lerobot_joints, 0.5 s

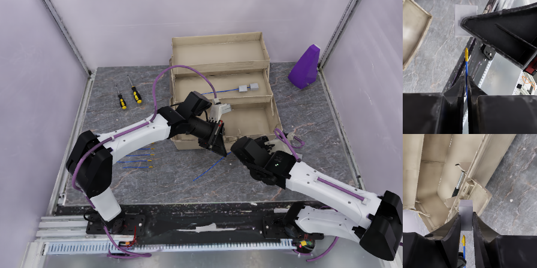R joints 53 61 45 -39 42 105, 237 -134 169, 79 -6 -61, -57 -43 -70, 16. L joints -44 99 76 -27 39 -23, 211 -67 175, -10 -80 -59, -55 -45 70, 1. Camera -166 -18 943, 50 3 -86, 2 -100 -2
{"right_j1.pos": 52.7, "right_j2.pos": 60.6, "right_j3.pos": 44.6, "right_j4.pos": -38.9, "right_j5.pos": 42.5, "right_j6.pos": 105.2, "right_grip.pos": 18, "left_j1.pos": -44.4, "left_j2.pos": 99.0, "left_j3.pos": 75.8, "left_j4.pos": -27.3, "left_j5.pos": 39.2, "left_j6.pos": -22.8, "left_grip.pos": 2}

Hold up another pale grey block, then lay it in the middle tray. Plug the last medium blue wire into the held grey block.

{"right_j1.pos": 52.7, "right_j2.pos": 60.6, "right_j3.pos": 44.6, "right_j4.pos": -38.9, "right_j5.pos": 42.5, "right_j6.pos": 105.2, "right_grip.pos": 0, "left_j1.pos": -44.6, "left_j2.pos": 99.8, "left_j3.pos": 76.1, "left_j4.pos": -26.4, "left_j5.pos": 39.4, "left_j6.pos": -22.8, "left_grip.pos": 0}
